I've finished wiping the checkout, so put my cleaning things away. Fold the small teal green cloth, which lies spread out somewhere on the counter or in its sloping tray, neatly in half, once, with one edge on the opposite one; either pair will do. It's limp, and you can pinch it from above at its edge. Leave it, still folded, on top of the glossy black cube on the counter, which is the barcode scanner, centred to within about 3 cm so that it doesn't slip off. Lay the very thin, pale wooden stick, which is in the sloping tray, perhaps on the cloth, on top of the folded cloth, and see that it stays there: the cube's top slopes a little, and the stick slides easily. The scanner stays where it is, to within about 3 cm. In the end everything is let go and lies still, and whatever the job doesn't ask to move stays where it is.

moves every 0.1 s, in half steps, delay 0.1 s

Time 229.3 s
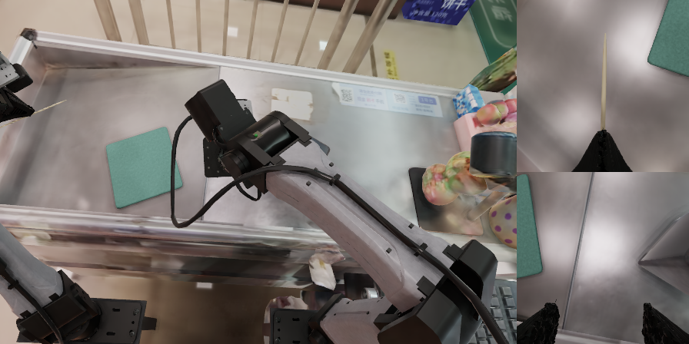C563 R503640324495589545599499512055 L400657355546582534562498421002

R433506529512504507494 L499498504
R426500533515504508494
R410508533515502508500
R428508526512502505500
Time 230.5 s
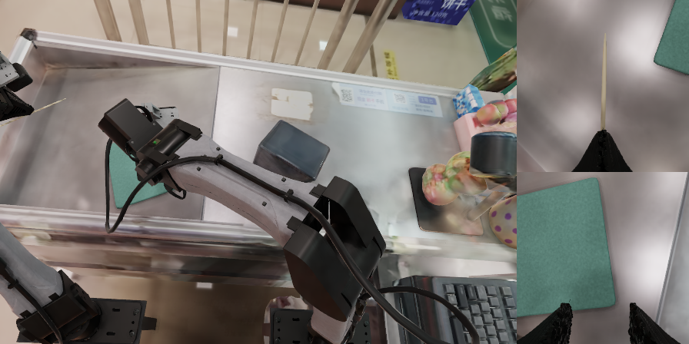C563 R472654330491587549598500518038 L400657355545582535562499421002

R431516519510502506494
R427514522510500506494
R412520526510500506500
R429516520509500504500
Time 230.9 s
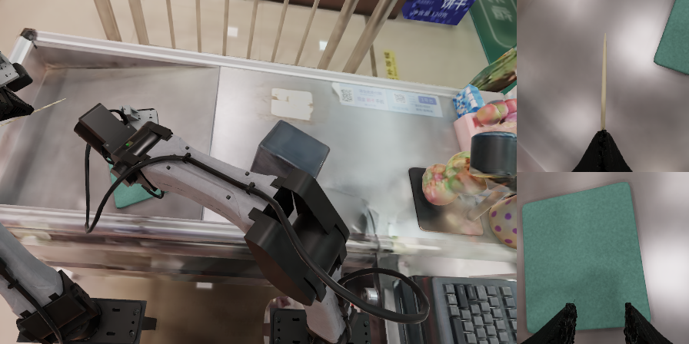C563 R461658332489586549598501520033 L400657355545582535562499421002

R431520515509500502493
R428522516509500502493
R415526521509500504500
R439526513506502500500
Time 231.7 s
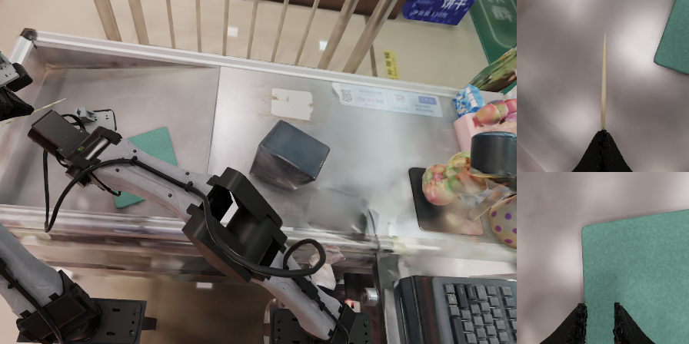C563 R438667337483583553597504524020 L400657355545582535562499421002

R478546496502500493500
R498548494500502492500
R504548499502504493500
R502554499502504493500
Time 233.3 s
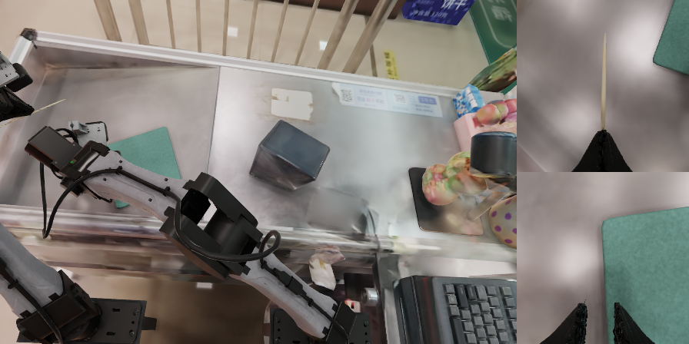C563 R434679337484583553597503525020 L400657355546582535562499421002

R501522498
R502512499
hold
R499496504
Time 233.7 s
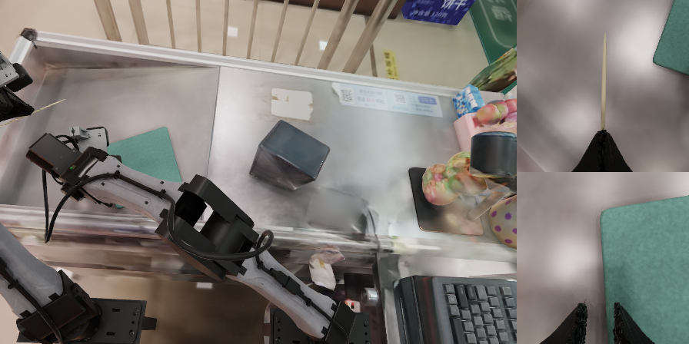C563 R434682336486583554597501524020 L400657355546582535562499421002

hold
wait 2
R503502495498496499500
R506504490498492499500
R508506490498492499500
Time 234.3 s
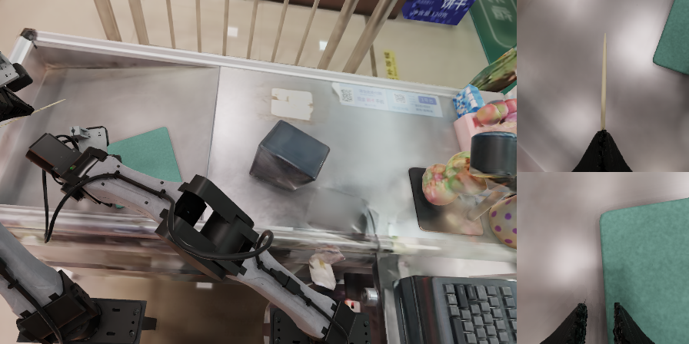C563 R435683336486583554597501524020 L400657355546582535562499421002

R505500486498488501500
R500500500500500500500
R500500500500500500500
hold
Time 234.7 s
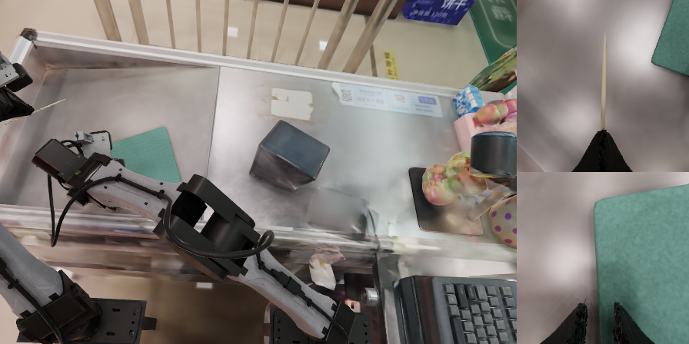C563 R435685336486583554597501524020 L400657355546582535562499421002

hold
R499498498
R498494499
R498494499499500498480
R498496499499500498480
R501496498498500499491
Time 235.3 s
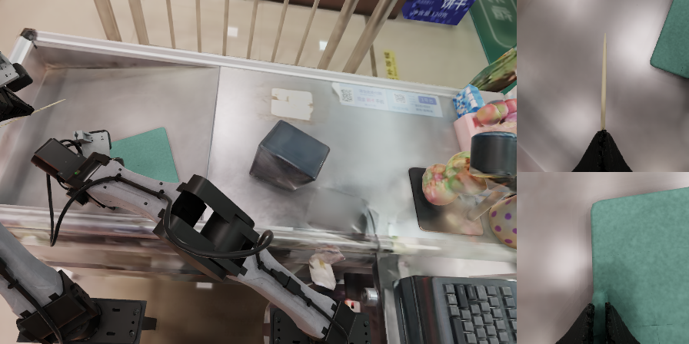C563 R435685337485582555597501524009 L400657355546582535562499421002

R503496495498500499491
R503496495498500499491
R503498495
R503496495
R501496498
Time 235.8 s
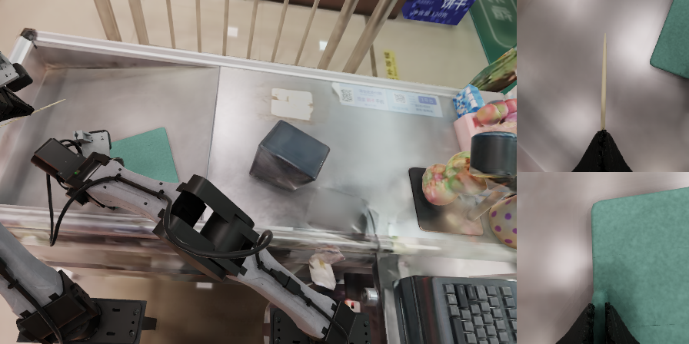C563 R435685336486583554597501524009 L400657355546582535562499421002

R499496498
R499496498
hold
hold
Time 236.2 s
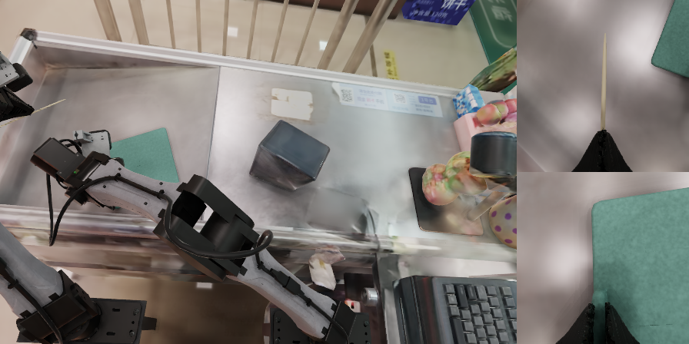C563 R435685336486583554597500524009 L400657355546582535562499421002

R510464506
R522432511
R539400520
R549370528
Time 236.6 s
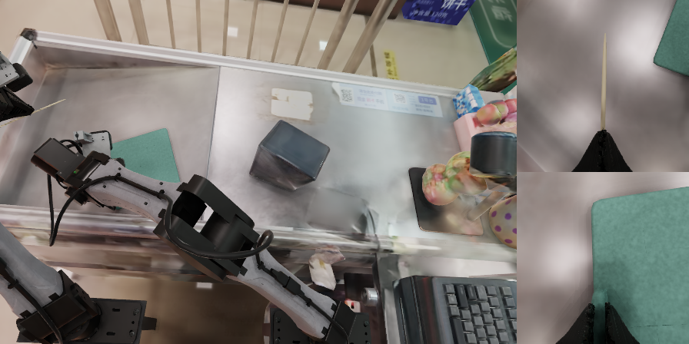C563 R437683335488584553597499524009 L400657355546582535562499421002

R566364538
R581382544
R592424539
R593456535499494498492
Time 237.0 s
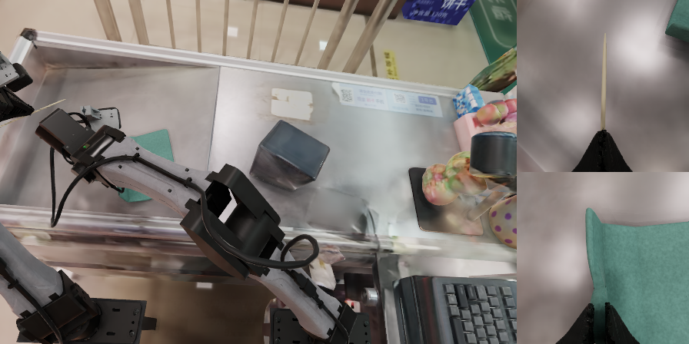C563 R447666341487583554598501522009 L400657355546582535562499421002

R585486529502492499492
R565492532505492505492
R540486531509492510492
R525484530510492512492
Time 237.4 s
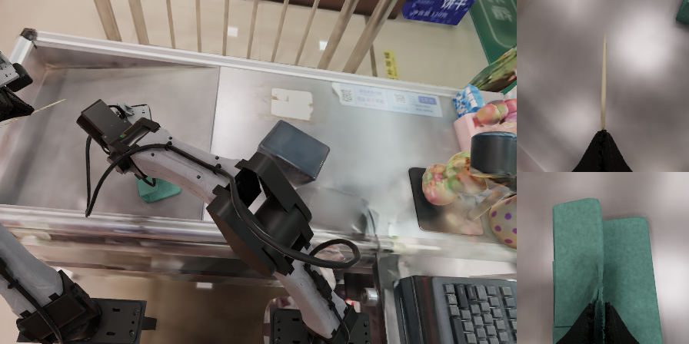C563 R462670343493586550597496522009 L400657355546582535562499421002

R514478529510492514492
R512474528511494516492
R510470528513494515492
R503464526513496515492
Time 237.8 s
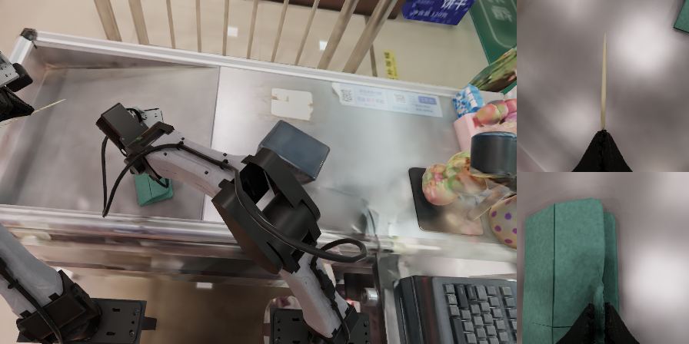C563 R466674344492587549597496523009 L400657355546582535562499422002

R501464525512496513492
R501466525512496513492
R506472523511496511492
R509474525511496511492
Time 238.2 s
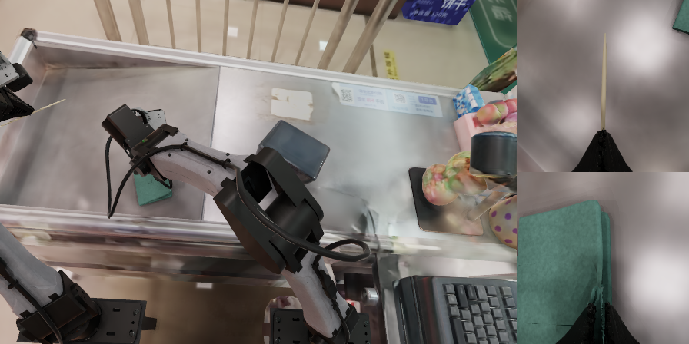C563 R466675344491586550597497523009 L400657355546582535562499422002

R509474525510496512492
R504468524511496511492
R500464523511496511492
R500462521511498509492
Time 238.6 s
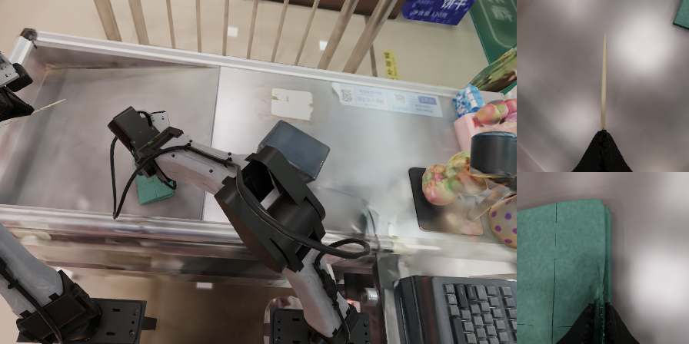C563 R467677344490586550597497524009 L400657355546582535562499422002

R500462521509498510492
R500462521509498510492
R500462521509498510492
R498466517509498510492
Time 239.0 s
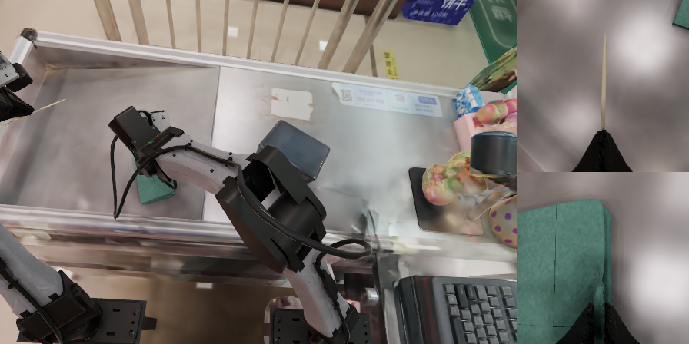C563 R467675345489585551597498524009 L400657355546582535562499422002

R497474511508498508492
R495488505504498505492
hold
R498504501
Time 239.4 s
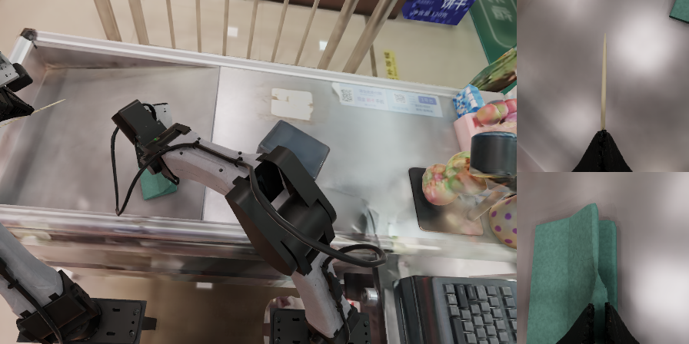C563 R467671347485583554597501525009 L400657355546582535562499422002

R500506500
R500504500
R500504500
R502504499
R502504499
R502504499
R499504498
R502504499
R502504499
R502504499
R500504500
R500504500
R499504498
R502504499
R502504499499500498514
R502504499499500498514
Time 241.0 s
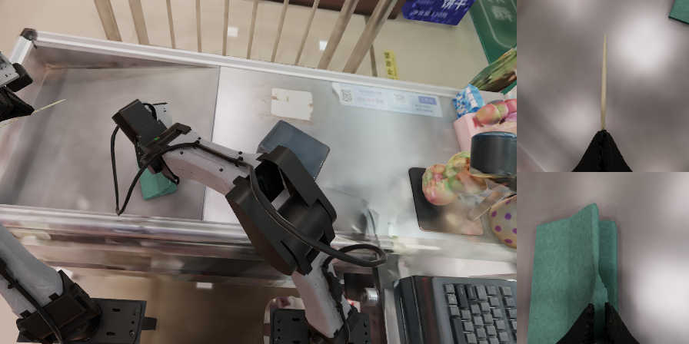C563 R467671347485583554597502525010 L400657355546582535562499422002

R500504500499500498511
hold
hold
hold
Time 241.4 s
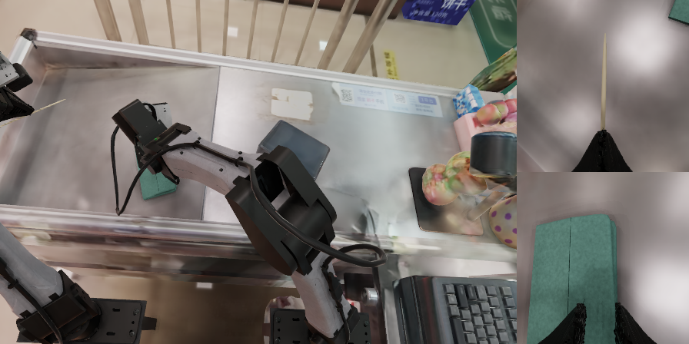C563 R467671347485583554597502525021 L400657355546582535562499422002

R504504505503496487500
R505506511504490476500
R509510516505486465500
R514514513505484459500
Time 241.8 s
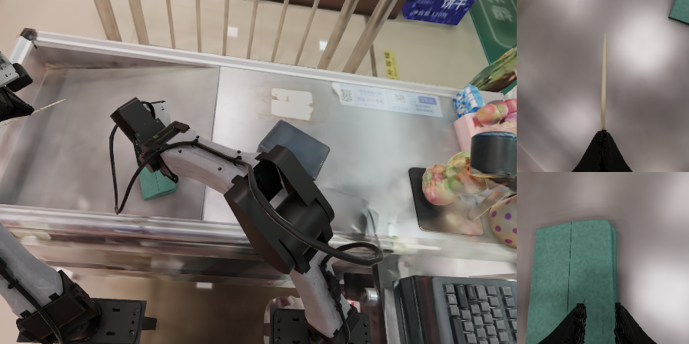C563 R466671349487582555596497528021 L400657355546582535562499422002

R520522505503488464500
R520526499501494473500
R517528495499496482500
R513526496498498486500
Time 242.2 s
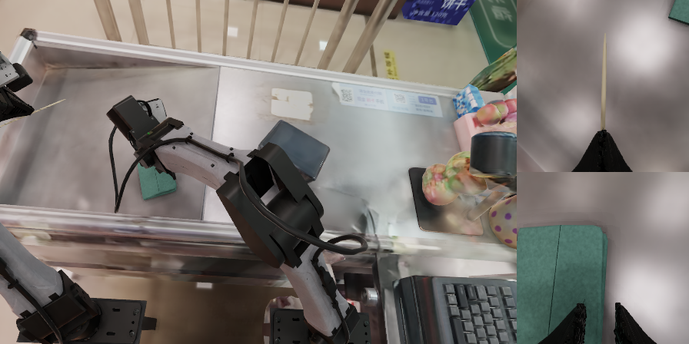C563 R468673351494583556594486532021 L400657355546582535562499422002

R509520495499498490500
R509518493499498490500
R507514494500500492500
R507514494500500492500
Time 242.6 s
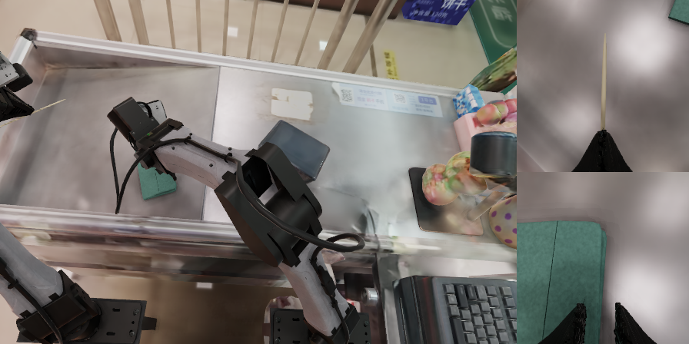C563 R468674351494583556593485533021 L400657355546582535562499422002

R507514494500500492500
R507514494500500492500
R507514496498500492500
R507512496
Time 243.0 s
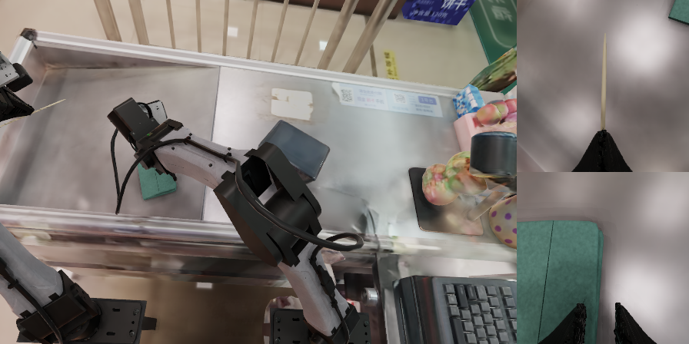C563 R469675351496583556593483532021 L400657355546582535562499422002

R505506496
R503500497
hold
hold
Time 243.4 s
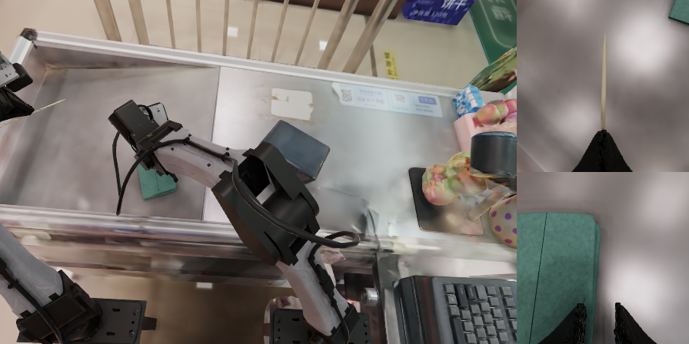C563 R470676351498583555593481532021 L400657355546582535562499422002

hold
R498496501
R496496501
R496496501
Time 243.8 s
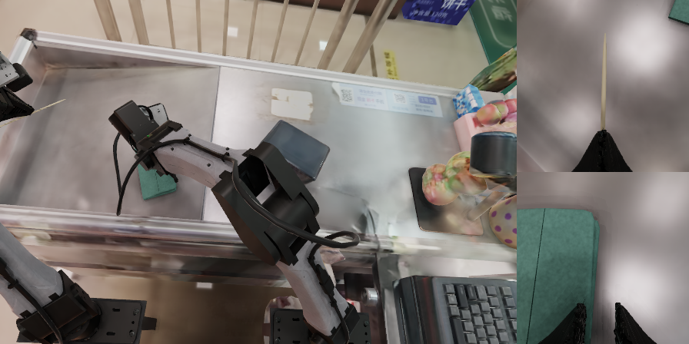C563 R470676351498583555593481532021 L400657355546582535562499422002

R496496501
R496496501
R496496501
R496496501
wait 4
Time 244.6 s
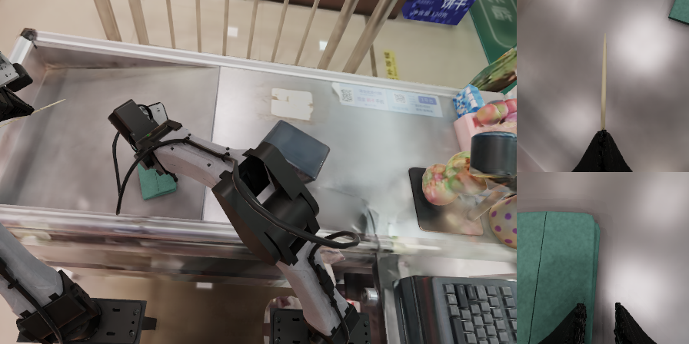C563 R470676351498583555593481532021 L400657355546582535562499422002

R493502498501502502500
R489502497502504501500
R488504495
R490506494
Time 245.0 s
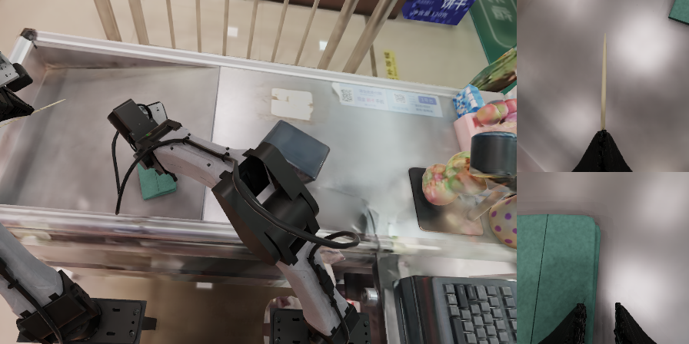C563 R469675351497583556593481532021 L400657355546582535562499422002

R495508495
R501514496
R505518495
R507520494
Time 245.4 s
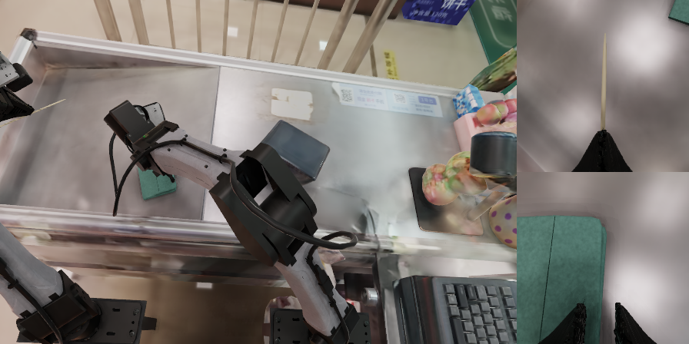C563 R468675351498583556593481532021 L400657355546582535562499422002

R508526492
R509530489
R512532490
R508530492
R509528493
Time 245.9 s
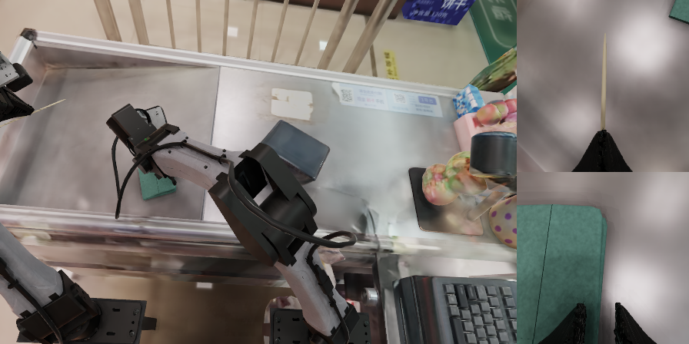C563 R469677350498583556593480532021 L400657355546582535562499422002

R510530491
R513534488
R518538483
R500500500500500500500
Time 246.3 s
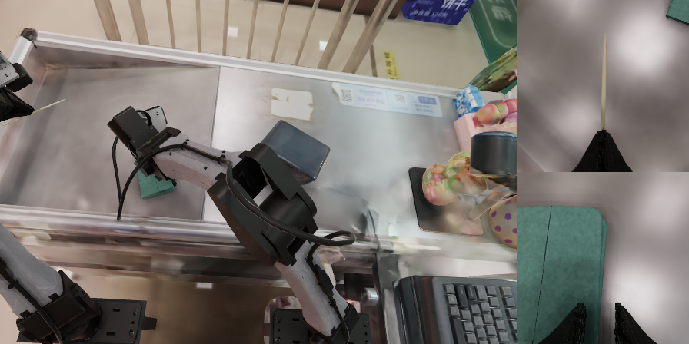C563 R469678351497581559593481531021 L400657355546582535562499422002

R500500500500500500500
hold
R503504497
R503504497498500501478
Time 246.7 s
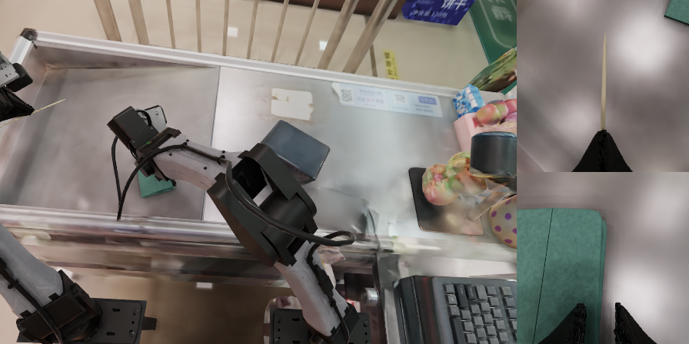C563 R468678351496581559593481531021 L400657355546582535562499422002

R503504497498500501478
R503504497498500501491
R503504497498500501492
R503504497498500499492
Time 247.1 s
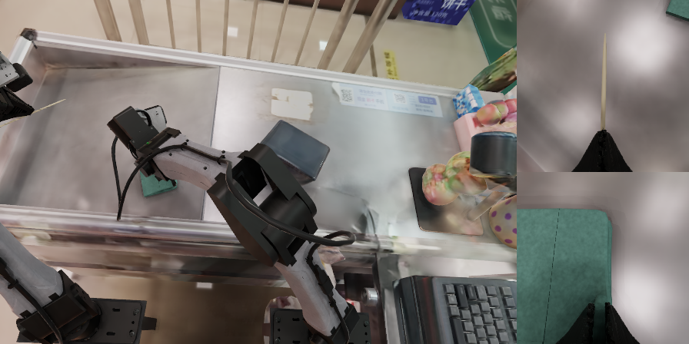C563 R468678351496581559593481531009 L400657355546582535562499422002

R493478496
R482452495
R462414492
R443384491
R442368487
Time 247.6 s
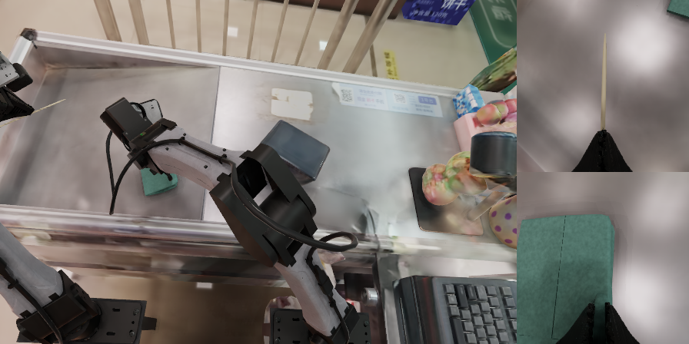C563 R464667352496581558593482532009 L400657355546582535562499422002

R454372484
R486430485496504493492
R508484485495506489492
R522522483492506486492
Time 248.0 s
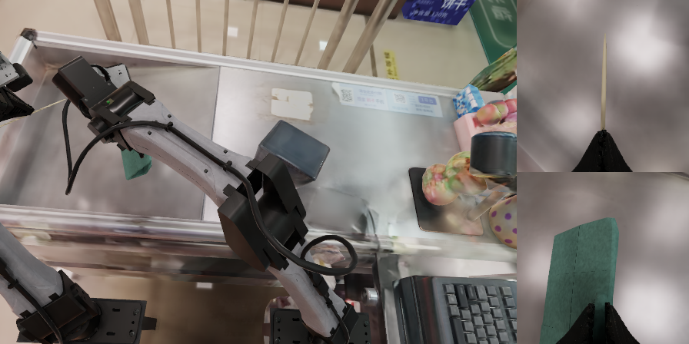C563 R455648351492579560593485533009 L400657355546582535562499422002

R518524489495506489492
R509514495498504494492
R502506499
R501504502
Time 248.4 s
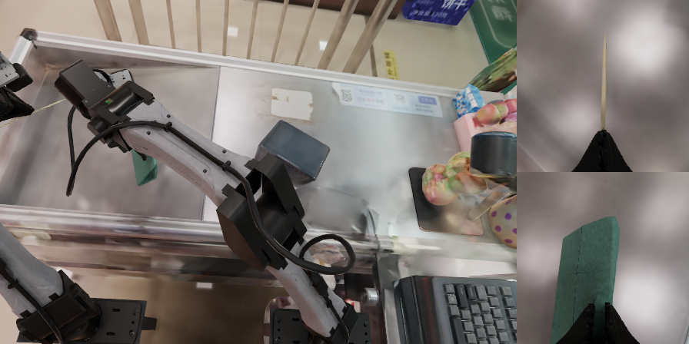C563 R458650350496581558593482532009 L400657355546582535562499422002

R500506500
R498502501
hold
hold
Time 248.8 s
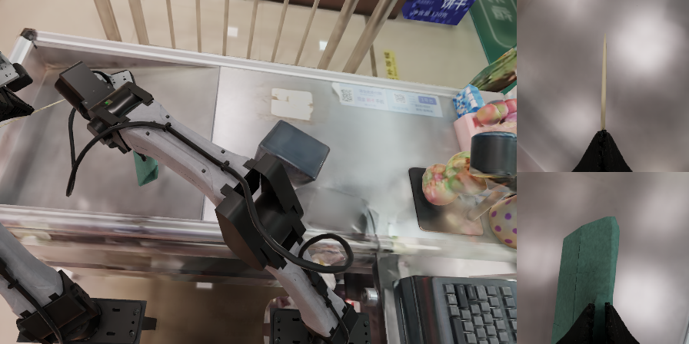C563 R458651350497581558593481531009 L400657355546582535562499422002

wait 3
R531474493499490502492
R565446488499480504492
R593414483499470511492
R593360497504464524492
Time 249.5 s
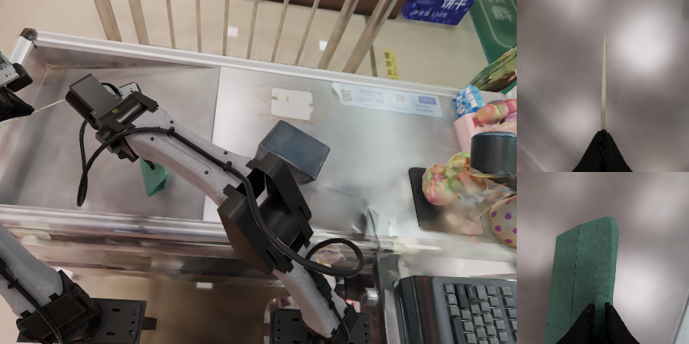C563 R467656344500586551589477538009 L400657355546582535562499422002

R552360515512472530492
R546372510512468528492
R552398494506462521492
R575408479498456517492
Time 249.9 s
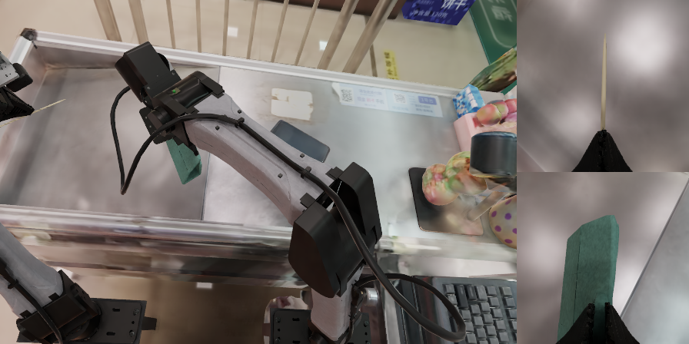C563 R479639345487584552587485547009 L400657355546582535562499422002

R592390481501454518492
R592394479503456518492
R580414466502456514492
R567440459497456513492
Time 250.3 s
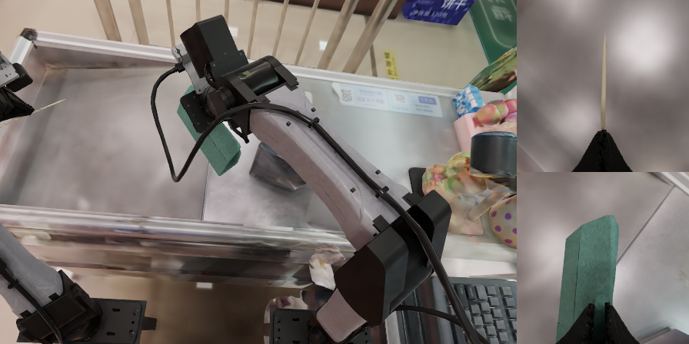C563 R496625346475582551581489557009 L400657355546582535562499422002

R565458457495456512492
R571462458497456513492
R573460457499458513492
R573462455500458515492
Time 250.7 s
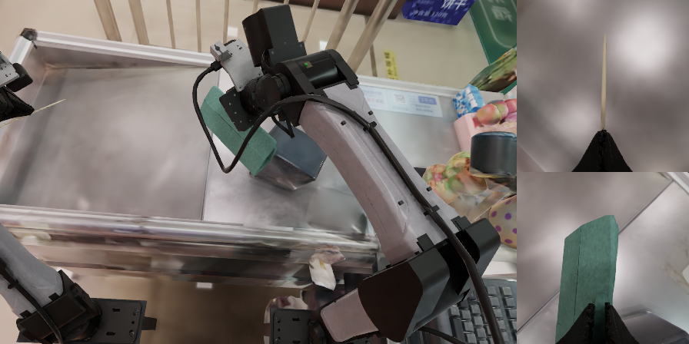C563 R510622343467584543573494568009 L400657355546582535562499422002

R568466454502456516492
R568472452502456516492
R566480453503456518492
R564480455503454518492
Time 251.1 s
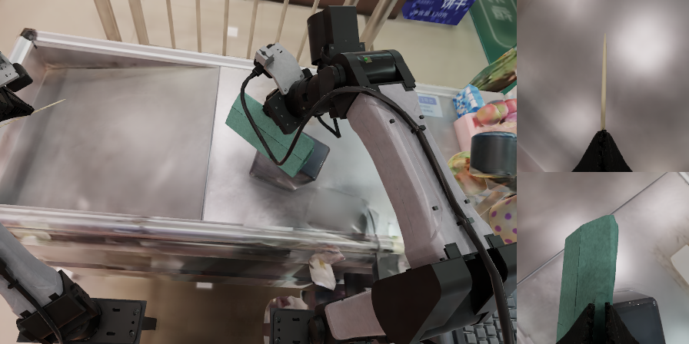C563 R525622341460584537565498576009 L400657355546582535562499422002

R559482457503456520492
R544498478505462517492
R530516504507470517492
R507510509506476515492
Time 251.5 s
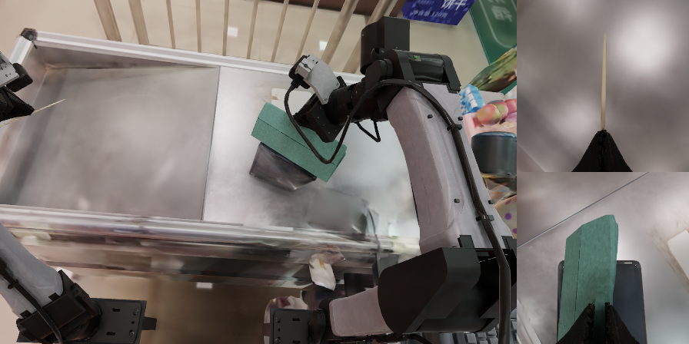C563 R537624340454584530556501583009 L400657355546582535562499422002

R502518516506482515492
R499518519508486514492
R500522523510490514492
R499516519510492514492
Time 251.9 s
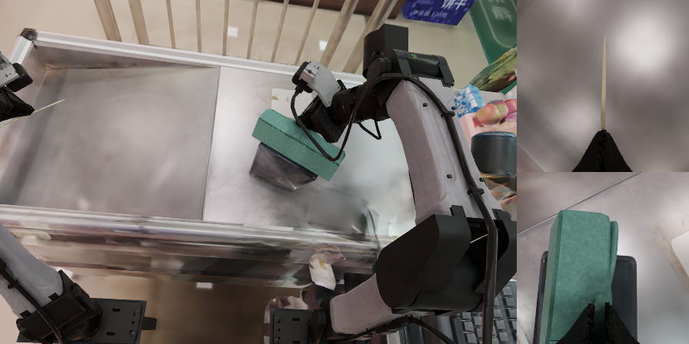C563 R539630342452584527552502585009 L400657355546582535562499422002

R496514516510492514492
R495510514510492514492
R495512512510492514492
R492512508508492514492
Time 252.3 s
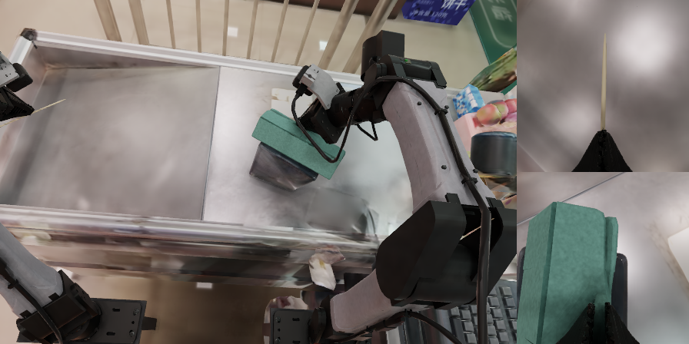C563 R540634345453583528552501585009 L400657355546582535562499422002

R489512505506492515492
R488512503504492515492
R488510503504492515492
R491506505506492515492
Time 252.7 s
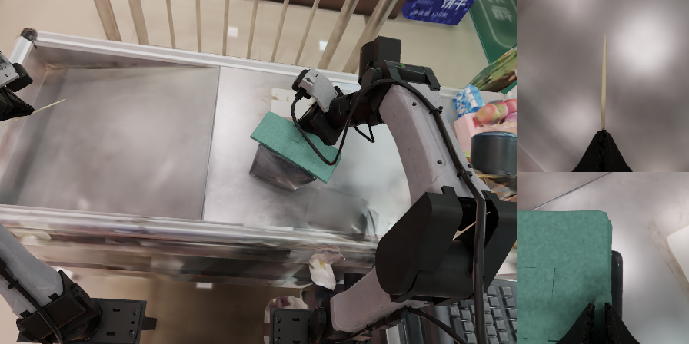C563 R541638346453584527552501586009 L400657355546582535562499422002

R491500505508494514492
R490496503508494514492
R490492501508494514492
R490490501508494514492
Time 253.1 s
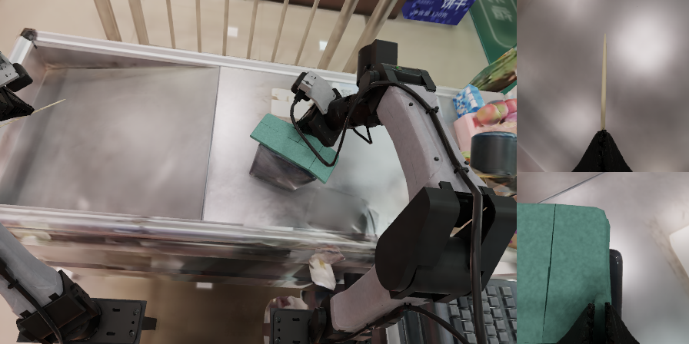C563 R541639346452584527552501586009 L400657355546582535562499422002

R490490501508494514492
R490488501508494512492
R490488501507494511492
R490486501507494509492
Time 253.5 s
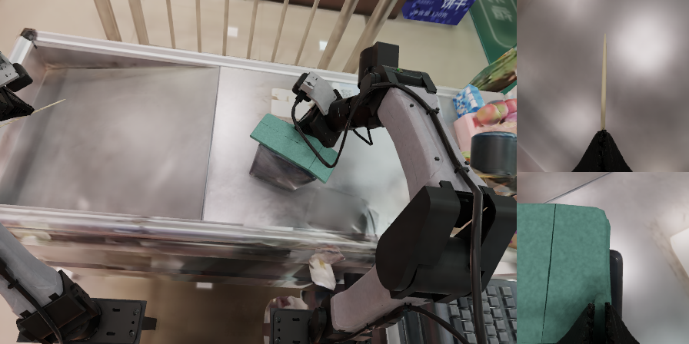C563 R541639346450582528551502586009 L400657355546582535562499422002

R492488500504496507492
R494490500
R498492499
R499494498
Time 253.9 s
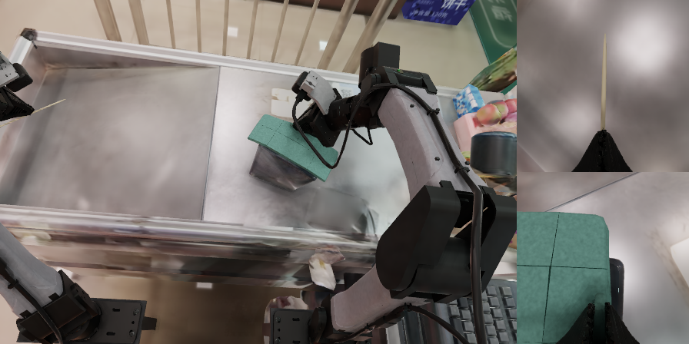C563 R539639346446580528549502587009 L400657355546582535562499422002

R501496498
R501496498
R501496498
hold
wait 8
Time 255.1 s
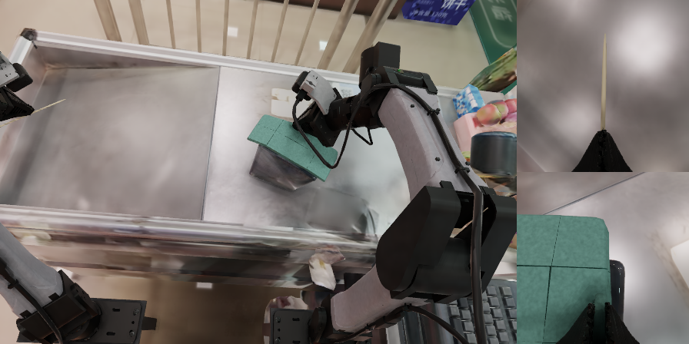C563 R539638346446579529549502587009 L400657355546582535562499422002

hold
hold
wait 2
R501500502500500500522 L528492494500506500499
R501500502500500500522 L558484490500512500499
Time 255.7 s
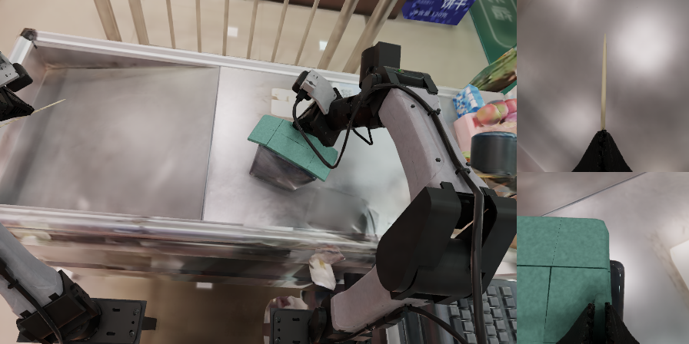C563 R539638346446579529549502587013 L400657355546582535562499421002

R501500502500500500516 L583476485502518501499
L574470490505516503499
L570462491509516504499
L568464492509516504499
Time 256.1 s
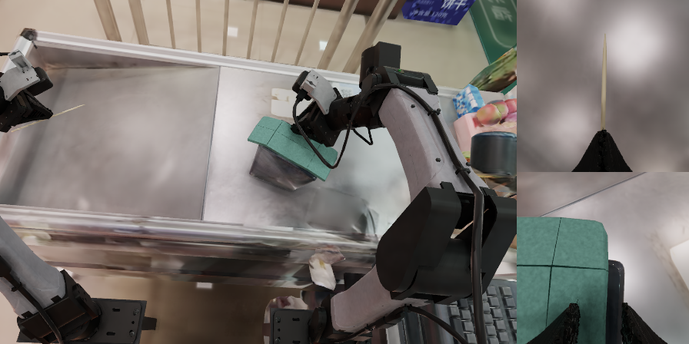C563 R539638346446579529549502587029 L412655353549582530555497416002

L580466488509518504499
L567470494509516504499
R501480502 L569470493509516504499
R501462502 L568470492509516502499
